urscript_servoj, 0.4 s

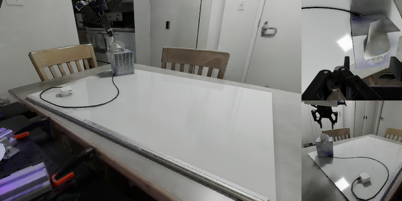R joints 31 31 -2 -91 -18 131 73, 666 312 230, 26 -14 -96, 57 82 3, 66. Camera 35 -431 302, 72 54 -44, 60 -80 -1
servoj([0.5377, 0.5471, -0.0419, -1.5873, -0.3074, 2.2820, 1.2673])
rq_move(64)

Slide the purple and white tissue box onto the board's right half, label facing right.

servoj([0.5104, 0.6939, -0.0332, -1.3775, -0.3181, 2.2434, 1.1389])
